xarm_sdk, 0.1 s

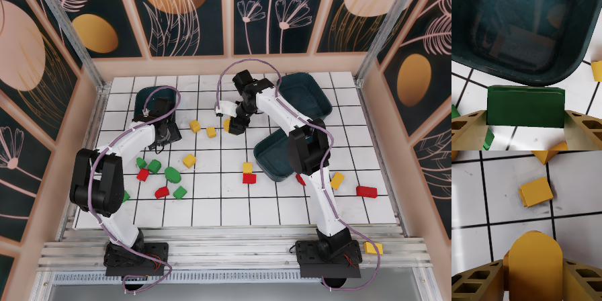R 447 -11 83, 8 42 -90, 99 -10 4, 42. L 392 239 86, 42 14 -90, 38 -92 4, 63. Camera -162 -2 956, 50 2 -87, -1 -100 -2
right.set_servo_cartesian([447.0, -10.6, 82.8, 177.2, -25.1, 85.7])
right.set_gripper_position(385)
left.set_servo_cartesian([392.2, 239.1, 86.2, 177.4, -26.4, 23.5])
left.set_gripper_position(574)

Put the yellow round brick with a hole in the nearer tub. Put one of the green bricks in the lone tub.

right.set_servo_cartesian([448.0, -9.3, 85.3, 176.6, -25.6, 86.1])
right.set_gripper_position(0)
left.set_servo_cartesian([392.3, 239.4, 86.1, 177.5, -26.4, 23.5])
left.set_gripper_position(202)
